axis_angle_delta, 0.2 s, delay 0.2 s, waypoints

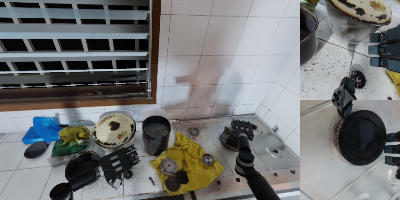R 639 -536 39, -17 2 -99, -43 90 9, 114, tips -111 -41 144, -162 -174 130, -137 -197 129, -109 -214 121. L 418 138 68, 33 30 -89, 91 -36 22, 67, tips -110 58 136, -127 135 137, -100 152 137, -75 171 129. Base. Camera 39 2 823, 79 0 -61, 1 -100 1

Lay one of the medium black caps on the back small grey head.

right position: -0.5 -0.5 2.0; rotation: -0.52 0.28 -0.80 0.4; index: 0.0 0.0 0.0
left position: 0.0 -0.1 0.0; rotation: 0.62 0.63 0.47 0.4; gripper: 6.6; thumb: 0.0 0.0 0.0; index: 0.0 0.0 0.0; middle: -0.1 0.1 0.0; ring: 0.0 -0.1 0.0
base: 0.0 0.0 0.0
